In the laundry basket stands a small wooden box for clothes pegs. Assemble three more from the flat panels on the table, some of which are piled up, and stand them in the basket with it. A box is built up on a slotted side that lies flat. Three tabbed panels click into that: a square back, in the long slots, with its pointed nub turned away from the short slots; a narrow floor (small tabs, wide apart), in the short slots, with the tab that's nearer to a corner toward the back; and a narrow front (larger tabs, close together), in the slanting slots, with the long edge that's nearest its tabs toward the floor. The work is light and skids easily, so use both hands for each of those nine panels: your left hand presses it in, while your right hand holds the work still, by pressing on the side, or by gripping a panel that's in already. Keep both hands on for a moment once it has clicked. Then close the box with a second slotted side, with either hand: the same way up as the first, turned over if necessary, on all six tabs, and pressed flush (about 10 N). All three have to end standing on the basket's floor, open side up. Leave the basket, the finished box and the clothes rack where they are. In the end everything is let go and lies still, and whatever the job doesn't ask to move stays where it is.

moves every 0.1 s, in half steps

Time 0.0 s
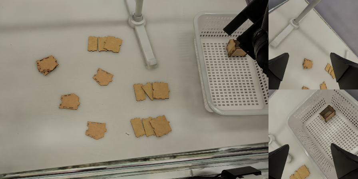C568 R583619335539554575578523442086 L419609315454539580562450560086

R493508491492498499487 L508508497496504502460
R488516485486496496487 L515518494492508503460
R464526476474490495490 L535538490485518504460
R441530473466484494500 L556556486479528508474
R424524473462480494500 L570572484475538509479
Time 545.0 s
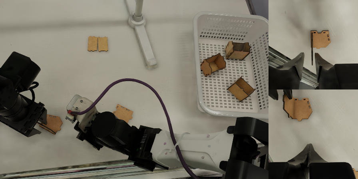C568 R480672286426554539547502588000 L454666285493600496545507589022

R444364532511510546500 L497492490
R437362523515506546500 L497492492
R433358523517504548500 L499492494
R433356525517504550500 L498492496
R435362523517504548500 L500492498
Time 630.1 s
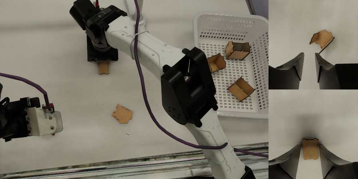C568 R492678343501594535600497506039 L452652287545575547524541412022

R502512500
R502510500498500498493 L506496505504504500522
R502512500 L511494509508508501522
R502510500500500498488 L522488517518518502516
R502512500500500498490 L534484522524526503500
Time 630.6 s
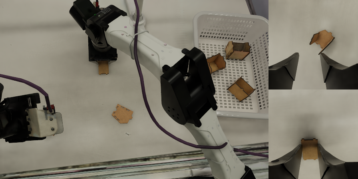C568 R492678343502594535600496506032 L453653288546575547521542412044

R502510498498500498491 L547480525532534502500
R502510498498500498492 L555476530538538500500
R505504494496500498492 L559476531540540500500
R509498491496500496490 L561472533544540501500
R505480489494506499490 L560468535546538499500
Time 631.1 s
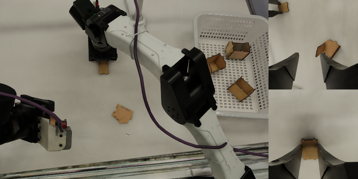C568 R492678343502594534600496506032 L461652290555568547500557418044

R504462484494510503490 L562468535546538499500
R503448476491522511490 L562466535546538499500
R503436470488530517490 L563466533546538499500
R509428457485540523490 L565466531548538499500
R516422443481548526490 L565466529548538499500
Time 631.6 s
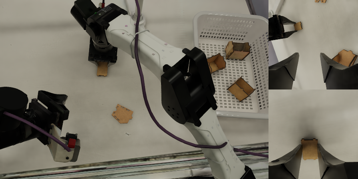C568 R493678340503596528600499491032 L470650294565560547481573434044

R524416432479552526490 L567462530551538498500
R521410438481554526490 L567460530551536498500
R516408443483556526490 L567458528553536498500
R518414444481558524490 L568456526553536496500
R521418440481558522490 L566460523551534496500
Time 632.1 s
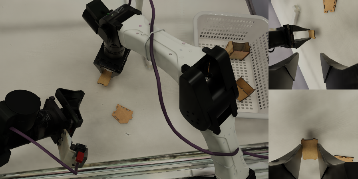C568 R497672329501599514592505460032 L480649298573551546467584458044

R523422438480558520490 L564462521549532495500
R523422438480558518490 L557468514541528497500
R523422438478558518490 L549472512533524496500
R523424436478558516490 L537472508525518495500
R525426436478556514490 L528476505517514494500
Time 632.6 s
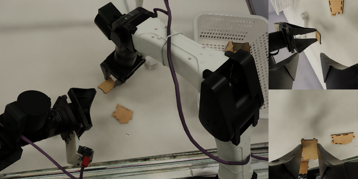C568 R500666319498600502573503432032 L486649301576547544460588476044

R520434450483544512490 L522478500511510493500
R517438456485538510490 L520480498509508493500
R519444460487534509490 L518482498507508493500
R521448458487532507490 L518484498507508493500
R521448460487526507490 L516484500505506492500
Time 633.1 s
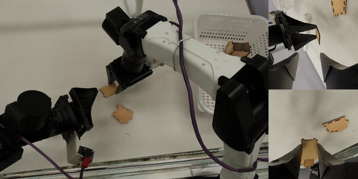C568 R502663313495600495558499419032 L487648301577545544460589479044

R518446466491522507490 L514486500505506494500
R518448468491518505490 L510490499503504494500
R520452466491516505490 L506492499
R520452466493516505490 L504496498
R520454468493512505490
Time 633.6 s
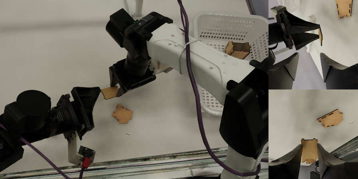C568 R504661310494599491549495413032 L489646301580542543463591482044

R517454472496508504490
R512456479497506506490 L498504500
R512460479498504504490 L496504502
R512460481 L498504502
R512460481
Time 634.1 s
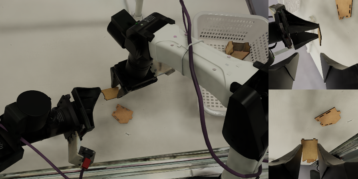C568 R504660309494599490547494412032 L489646301580542543462591482044

R512460481
R512464483
R510474487
R505488494
R502502498
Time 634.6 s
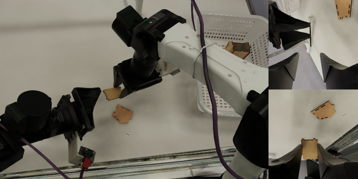C568 R506654307491599490546495411032 L489646301580542543462591482044

R500508500
R498508502
R498508502
R498508502
R498508502
R498508502
R498508502
R498508502
R498508502
R498506502
hold
